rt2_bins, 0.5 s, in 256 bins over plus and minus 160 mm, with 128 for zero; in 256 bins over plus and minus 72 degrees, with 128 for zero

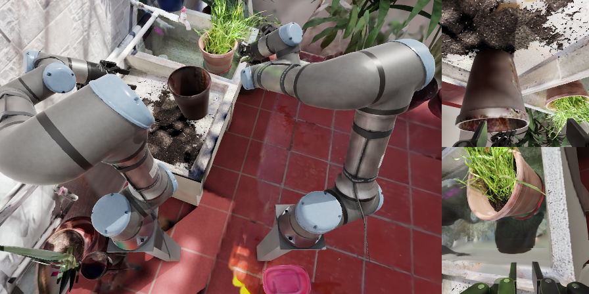R 692 -116 304, 47 48 -74, -29 -71 -64, 19. L 502 316 375, 38 -68 -62, 89 45 5, 83. Camera -183 -19 1080, 48 0 -88, -1 -100 -1

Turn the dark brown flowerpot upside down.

0 40 140 119 115 76 166 255 168 89 109 138 132 79 14
